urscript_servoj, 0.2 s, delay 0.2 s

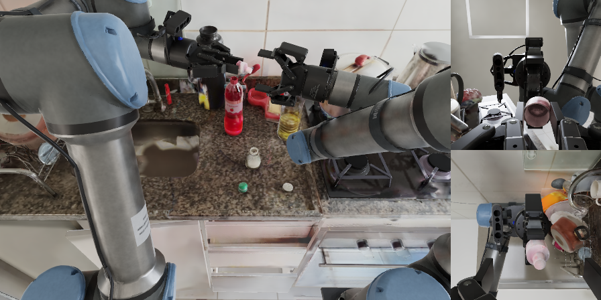R joints -69 -104 -129 54 137 89, 460 -63 372, 37 93 0, 0 0 -100, 87. L joints -84 -116 -77 -167 28 179, 480 -15 372, -37 -93 0, -93 37 0, 28. Camera -114 1 758, 65 1 -76, 1 -100 -1
servoj([-1.2116, -1.8176, -2.2566, 0.9344, 2.3952, 1.5569]) # right
rq_move(1) # right
servoj([-1.4646, -2.0191, -1.3365, -2.9226, 0.4859, 3.1188]) # left
rq_move(174) # left

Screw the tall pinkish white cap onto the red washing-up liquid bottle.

servoj([-1.1893, -1.8224, -2.2506, 0.9335, 2.3727, 1.5569]) # right
rq_move(116) # right
rq_move(255) # left
